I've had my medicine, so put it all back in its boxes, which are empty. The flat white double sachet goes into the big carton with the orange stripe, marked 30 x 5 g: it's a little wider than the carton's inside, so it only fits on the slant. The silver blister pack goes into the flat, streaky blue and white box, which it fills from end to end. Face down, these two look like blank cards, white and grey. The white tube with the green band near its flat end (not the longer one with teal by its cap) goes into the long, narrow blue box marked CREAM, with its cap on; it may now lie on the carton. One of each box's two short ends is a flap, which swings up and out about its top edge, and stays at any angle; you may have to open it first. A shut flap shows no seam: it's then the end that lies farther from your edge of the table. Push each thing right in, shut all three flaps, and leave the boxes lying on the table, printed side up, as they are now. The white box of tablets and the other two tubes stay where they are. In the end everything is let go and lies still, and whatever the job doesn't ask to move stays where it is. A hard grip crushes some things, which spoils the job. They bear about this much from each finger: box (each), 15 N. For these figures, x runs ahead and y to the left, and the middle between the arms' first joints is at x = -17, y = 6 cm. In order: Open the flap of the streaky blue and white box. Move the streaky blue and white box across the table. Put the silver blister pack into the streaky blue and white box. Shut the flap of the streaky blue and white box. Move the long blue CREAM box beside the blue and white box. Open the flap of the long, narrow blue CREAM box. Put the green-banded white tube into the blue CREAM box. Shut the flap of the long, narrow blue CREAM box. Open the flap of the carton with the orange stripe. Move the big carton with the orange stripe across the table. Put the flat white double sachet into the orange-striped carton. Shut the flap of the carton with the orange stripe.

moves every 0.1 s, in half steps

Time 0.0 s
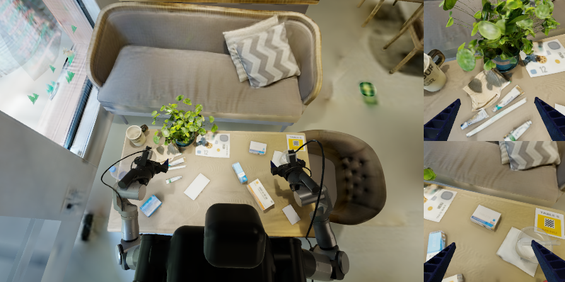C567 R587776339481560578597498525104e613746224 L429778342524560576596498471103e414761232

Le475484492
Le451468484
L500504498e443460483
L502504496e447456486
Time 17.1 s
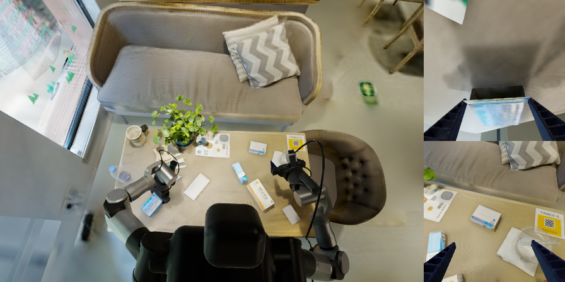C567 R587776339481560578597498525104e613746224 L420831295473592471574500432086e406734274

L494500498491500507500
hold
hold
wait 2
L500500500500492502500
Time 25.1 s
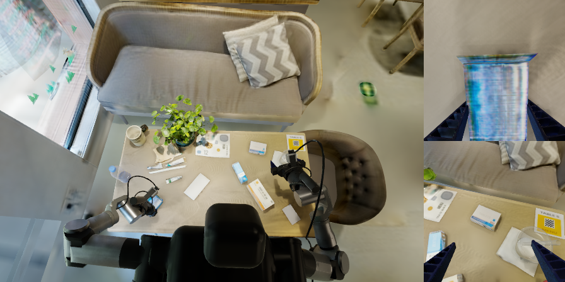C567 R587776339481560578597498525104e613746224 L413833287516597520579500438074e382710242

L500500500500500500495
L500500500500500500495
L500486500500500500506
L500472500
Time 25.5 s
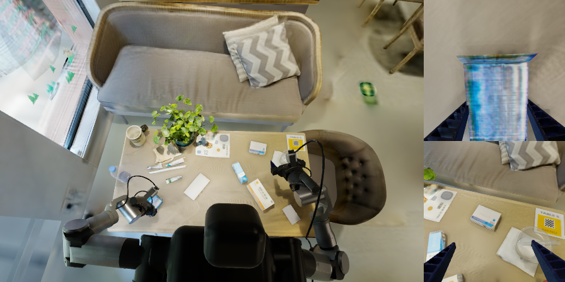C567 R587776339481560578597498525104e613746224 L413832287516597520579500438074e382709242

L500466500
L502466498
L502480498
L504494500
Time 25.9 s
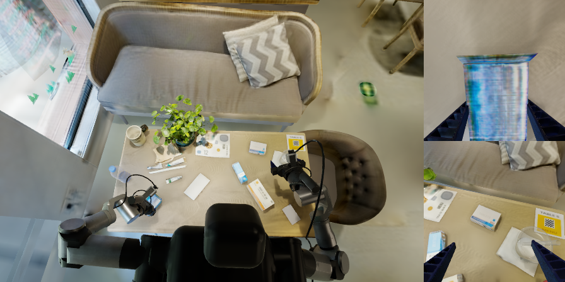C567 R587776339481560578597498525104e613746224 L413826287516597520579500438074e381703242

hold
hold
L524498498500506500500
L546494496500514500500
L567490495500520498500
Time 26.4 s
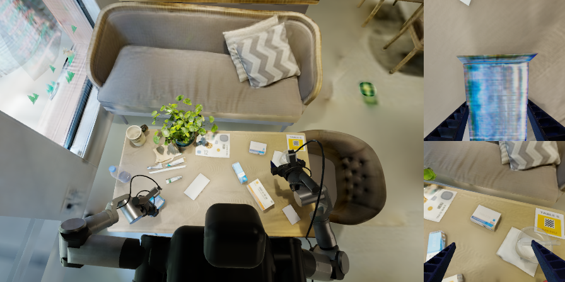C567 R587776339481560578597498525104e613746224 L419826286517597519574500433074e382705243

L573490494500522498500
L577490494500524498500
L575490494500524498500
L575490494500524500500
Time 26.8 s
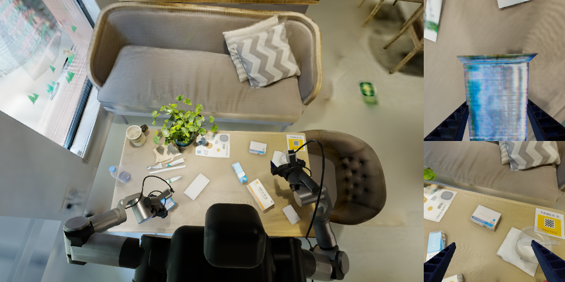C567 R587776339481560578597498525104e613746224 L432824285520597516564500423074e382710245

L575492492500524500500
L577494492500524498500
L575496490500524498500
L575496490500524500500
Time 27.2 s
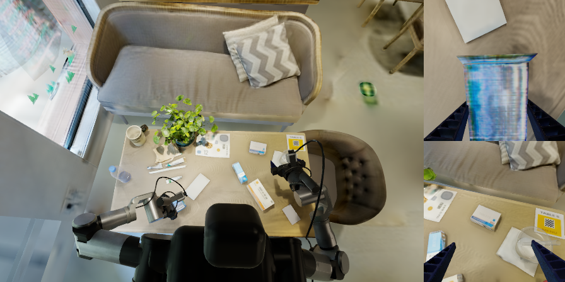C567 R587776339481560578597498525104e613746224 L448823283522597512548500412074e386720249

L573496490500524500500
L575498490500526498500
L573500490500526500500
L573500490500524500500e538558525
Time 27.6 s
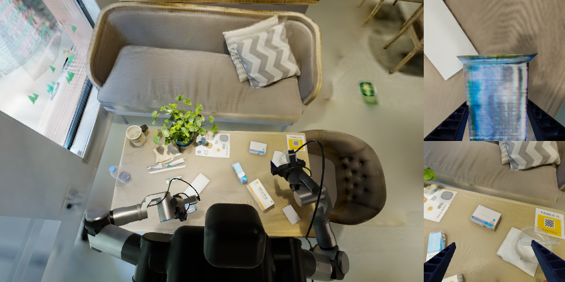C567 R587776339481560578597498525104e613746224 L463822281524597508532500405074e392731255

L573498490500524498500e542556525
L573498492500524498500
L571504490500524500500
L569508486500526502500
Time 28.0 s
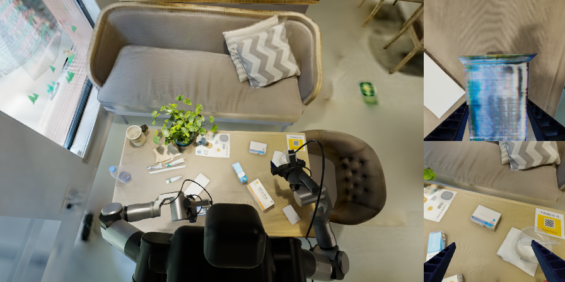C567 R587776339481560578597498525104e613746224 L477822279526596504517500401074e400740260

L563510485500524502500
L537506493500514500500
L523514494500510500500
L525522490500512500500
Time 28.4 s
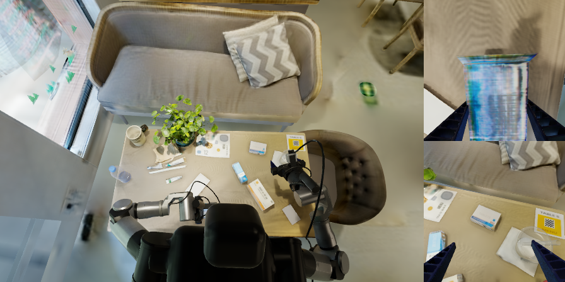C567 R587776339481560578597498525104e613746224 L486824277526597501505500400074e407745265

L529522488500512500500
L523520492500508500500
L512512495
L506514496500504502500
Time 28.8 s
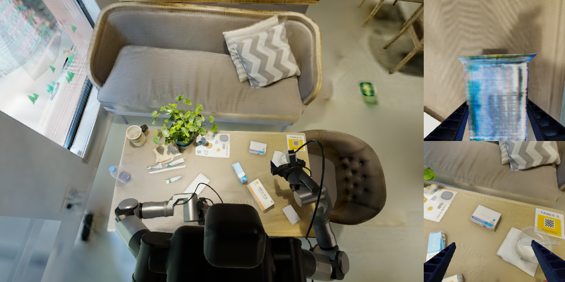C567 R587776339481560578597498525104e613746224 L491828275526596499499500400074e412748266

L504516498
L502514498
L502512498
L504512496500502500500
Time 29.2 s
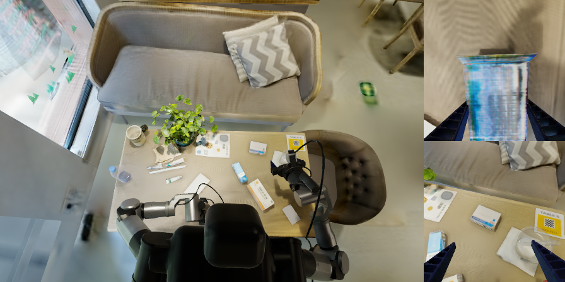C567 R587776339481560578597498525104e613746224 L492830276526597499498500400074e413750266

L502510496
L500510496
L500512498
L500508498500502500521
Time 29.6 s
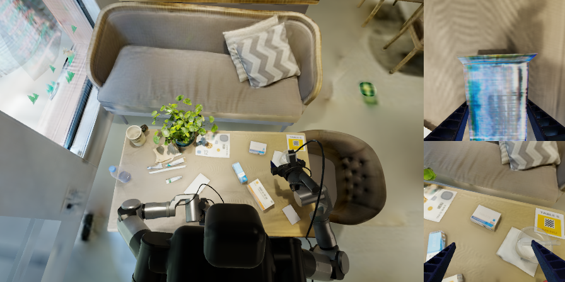C567 R587776339481560578597498525104e613746224 L492832275526597499497500400074e414750265

L498504498500502500521
L498502498500500500514
hold
hold
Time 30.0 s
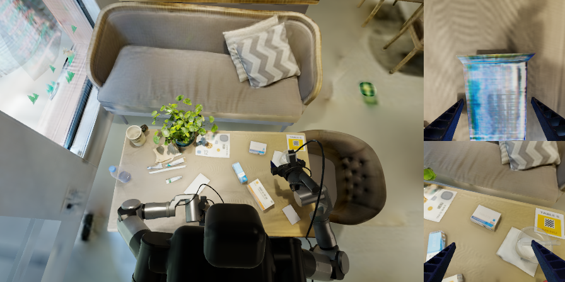C567 R587776339481560578597498525104e613746224 L492832275526597499497500400094e414750265

hold
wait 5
R508514481496498500481 L500486500
R515528463492496497481 L500472500
R522540450490496497489 L489462507
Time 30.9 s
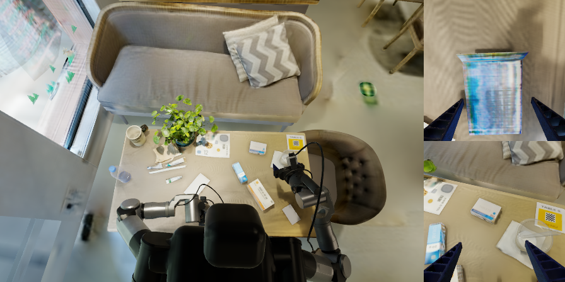C567 R589780334480563575596498527086e613744220 L491829275526597499497500400094e413749266

R522542446490496497500 L479460510500496500500
R525544444488496497500 L473462514500494502500
R517528461492496497500 L483474511
R519530461492498497500 L471480514502492500500
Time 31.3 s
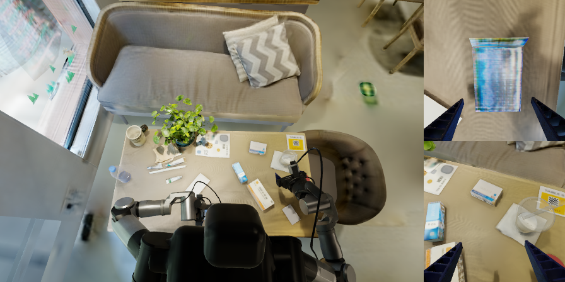C567 R592787325479568570595498530086e614742213 L487823276525597499500499400094e409745267

R522538452490496497500 L453478516502488502500
R525544444488496497500 L442478519500488504500
R519530461492498497500 L463484515500492502500
R519530461492498497500 L461492517502492502500
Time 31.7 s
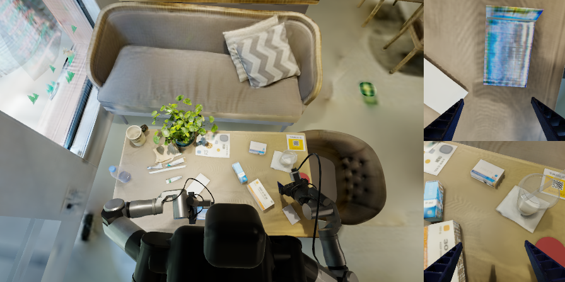C567 R596795315478573565594498534086e614738206 L476820280523597502508500400094e401738264

R522536452490496497500 L449494516500490502500
R525544442488496497500 L436496521500488502500
R517530461492496497500 L459496515500490502500
R519530461490496497500 L459494515500490502500
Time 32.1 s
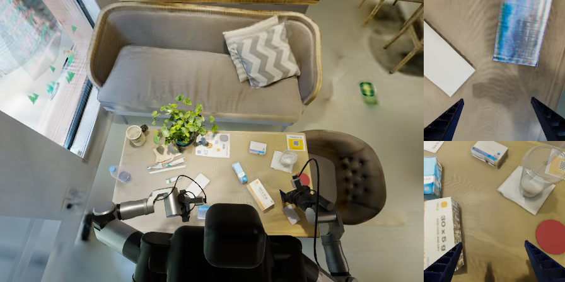C567 R599801307477577560593499537086e614736202 L467819282521598503515500401094e395733261

R522536454490496495500 L446492518500488502500
R525546442488496495500 L436492523502488504500
R515532459492498497500 L459494517500492502500
R515532459492498499500 L461492515500492502500
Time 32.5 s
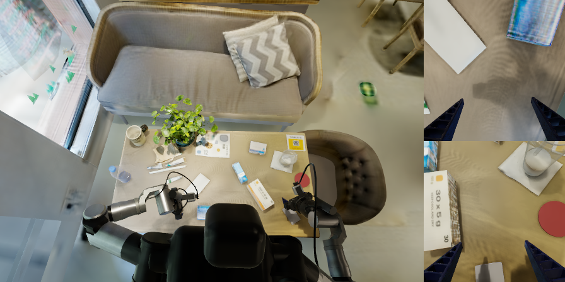C567 R604809297478582554592499540086e613733198 L456818285519598504522499403094e390725258

R518538451490496497500 L453490516500490502500
R523546440486496495500 L446488520500488504500
R515532459492496497500 L465492515500492502500
R515532459492496497500 L479494510
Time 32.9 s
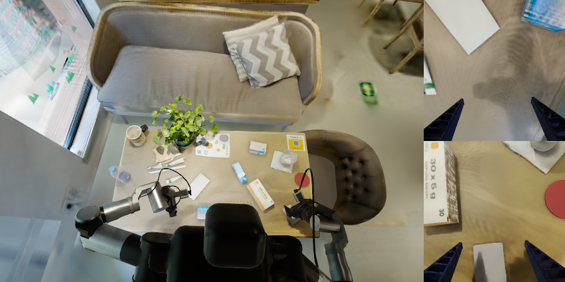C567 R607816288478585547590499543086e612731195 L448816288517598504528499404094e387719255

R520538449490496495500 L481496507500496502500
R521546440488496497500 L479496510
R515532459492498497500 L487496507
R513528465492498497500 L496498506
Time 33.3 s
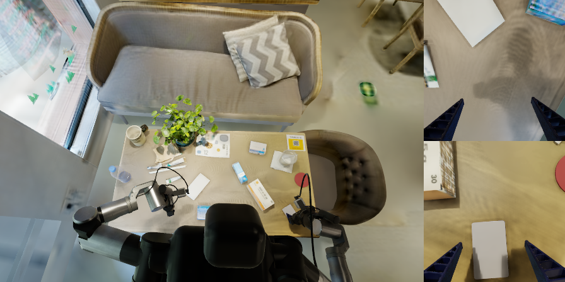C567 R611823279479589542589499546086e612730193 L445815289516599504530499405094e386717255

R513526465492496497500
R513528463492498497500
R510522471494498498500
R506518476
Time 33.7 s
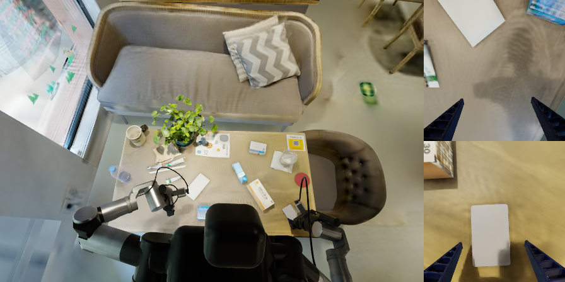C567 R614827273480591537588499548086e612730193 L445815289516599505530499405094e386717255

R506514480496498500500
R503510488
R503508490
R503506490
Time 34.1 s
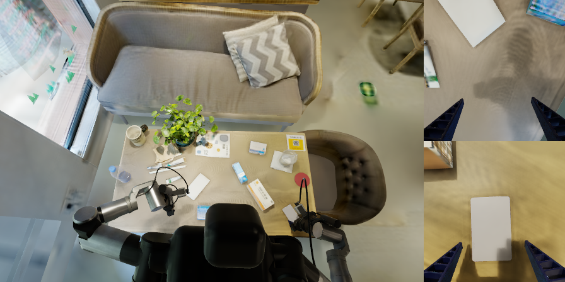C567 R614829270480591536587500549086e611730192 L445815289516599505530500405094e386717255

R503508488498500500500
R503508488e508490503
R503508490498498498500e510488505
R503508488
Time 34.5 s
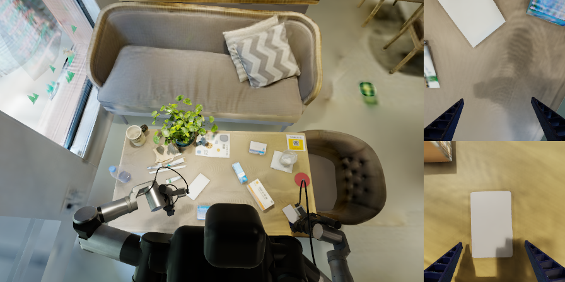C567 R615831269481592535587499549086e612729192 L445815289516599505530500405094e386717255

R501506492
R500504494
hold
hold
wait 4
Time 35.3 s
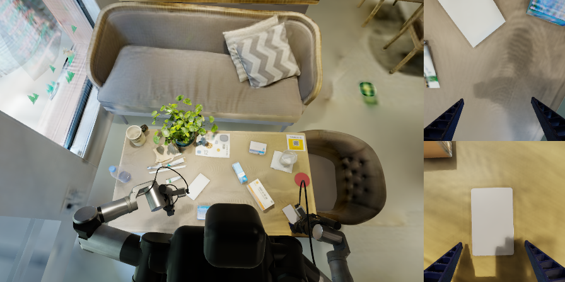C567 R615831268481592535587499549086e612729192 L445815289516599505530500405094e386717255

hold
R500504496498500500492
R502508494498500500492
R502506496500500500495
R500506500
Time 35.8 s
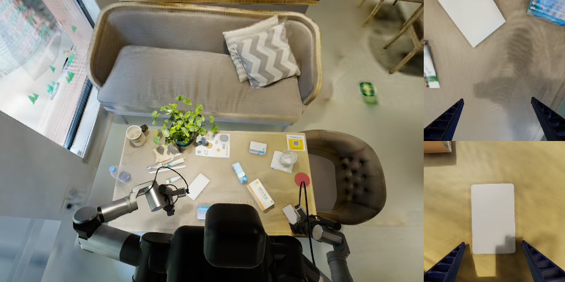C567 R615832267481592534587500549079e612729192 L445815289516599505530500405094e386717255

R500508502
R500508502e509496509
R502506504e511492509
R500504500
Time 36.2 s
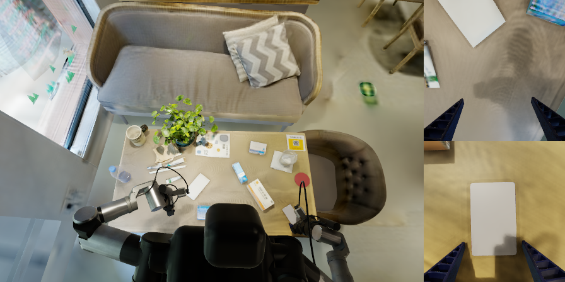C567 R615834266481592534587500549079e613728193 L445815289516599505530500405094e386717255

R500504502
R502504504
R502504502
hold
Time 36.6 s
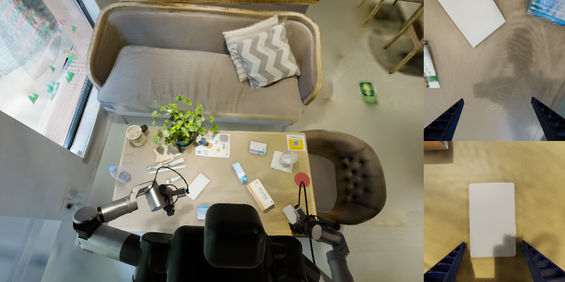C567 R616834267481592534587500549078e613729194 L445815289516599505530500405094e386717255

hold
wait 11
R498502498498502500495
R498502498498502500495
R498502498500500500492
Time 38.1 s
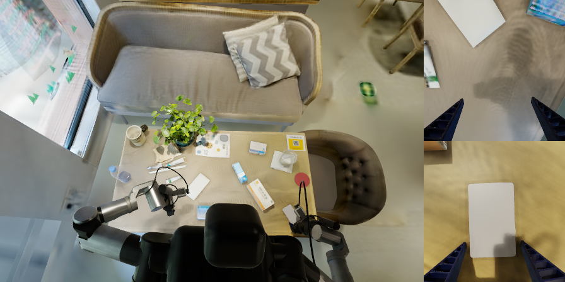C567 R616834267481592534587500549074e613729194 L445815289516599505530500405094e386717255

R498502498500500500492
R500502498500500500492
R502500500500500500492
R500498500498500500492
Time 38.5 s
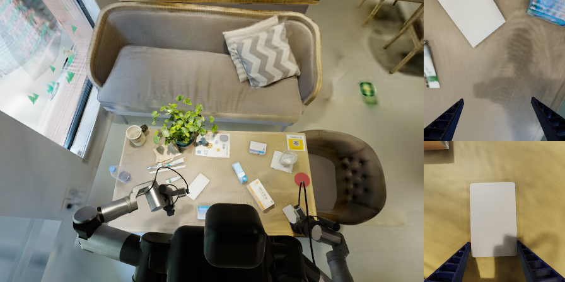C567 R615834267481592534587500549063e613729193 L445815289516599505530500405094e386717255

R500496500498500500492
R500496500500500500492
R500496502502500500492
R502496502500500500495
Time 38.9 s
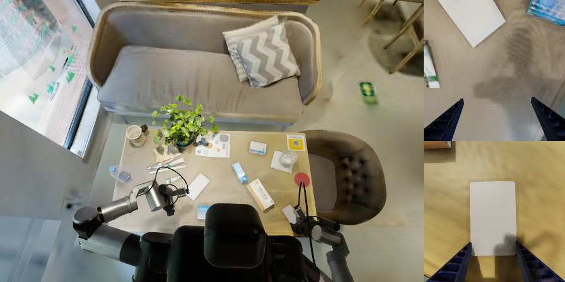C567 R615834266481592534587500549060e613728193 L445815289516599505530500405094e386717255

R504496504500500500495
R504482504500500500506
R504466506
R502460504
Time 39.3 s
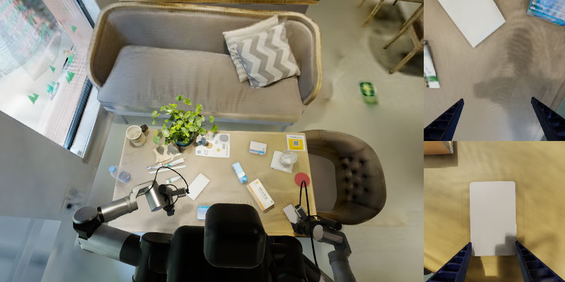C567 R615830266480592534587501549060e614726193 L445815289516599505530500405094e386717255

R500462502
R500476500
R500492500
hold
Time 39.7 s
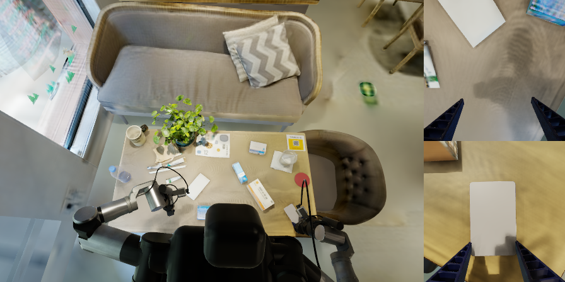C567 R615827266480592534587500549060e614723192 L445815289516599505530500405094e386717255

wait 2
R480490502500494500500
R459480505500486500500
R443474507502480500500
R435470507502478500500
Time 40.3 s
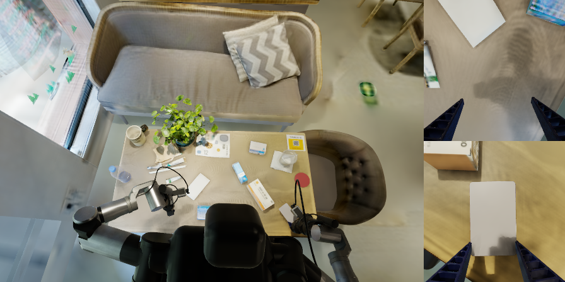C567 R607823267477592532582500558060e615721192 L445815289516599505530500405094e386717255

R431470506500476500500
R429476506500476500500
R427482506500474500500
R427482508500476500500
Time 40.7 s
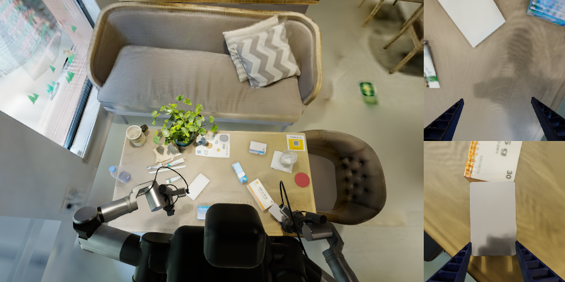C567 R593818268473592527570500571060e616721193 L445815289516599505530500405094e386717255

R427488508500476500500
R425496508502474502500
R425498508500474502500
R425498508500474500500
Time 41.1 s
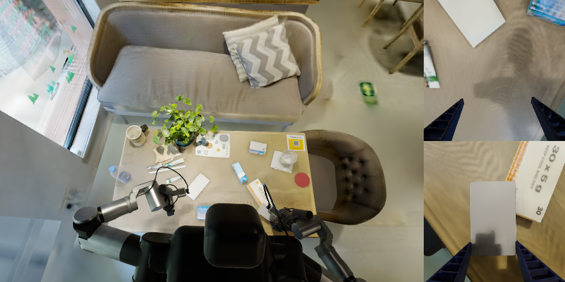C567 R579817270468592522557500582060e618725199 L445815289516599505530500405094e386717255

R423498510502474500500
R423500508500474502500
R423498508500474502500
R425498510502474502500
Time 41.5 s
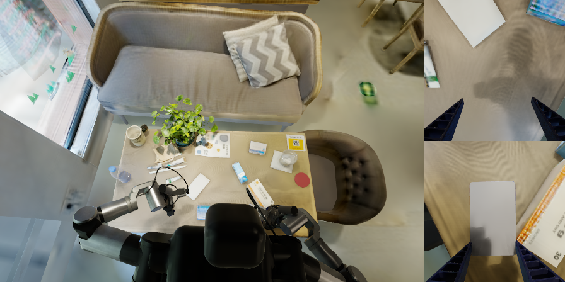C567 R566817271465592516543500590060e618732206 L445815289516599505530500405094e386717255

R423498508502474502500
R427508508500476500500
R427518508500476500500
R433522507500478502500
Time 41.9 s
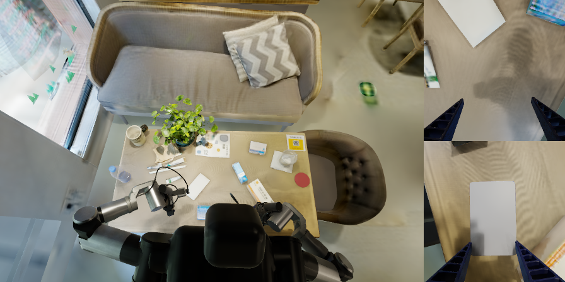C567 R549820272462592510524500597060e613744216 L445815289516599505530500405094e386717255

R435530505500478502500
R441536505500480500500
R446534504500482500500
R466522503500488500500
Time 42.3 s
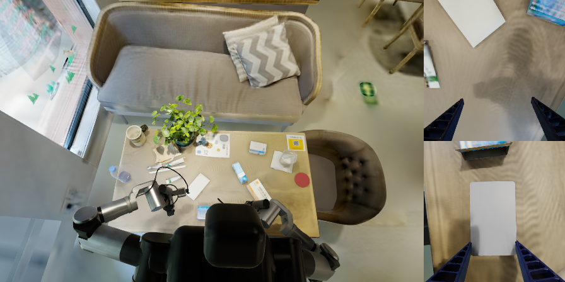C567 R538826273461592505511500599060e606752223 L445815289516599505530500405094e386717255

R472518502500490500500
R474518504500490500500
R472516502500492500500
R480514502500494500500
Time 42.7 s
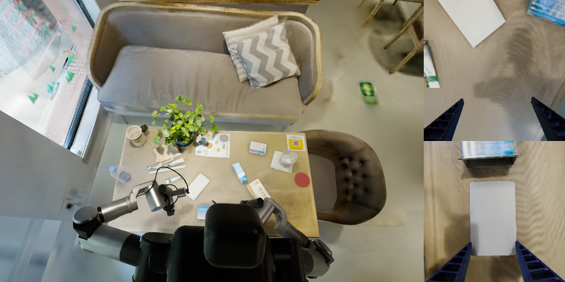C567 R533829274460592502505500600060e603755226 L445815289516599505530500405094e386717255

R482510501500494500500
R488508501
R488506501500496500500
R488506501
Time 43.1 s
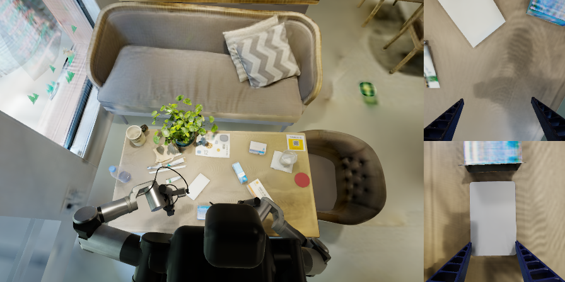C567 R530831274460592501503500600060e601757228 L445815289516599505530500405094e386717255

R488504501
R488504499
R492504501
R496502500
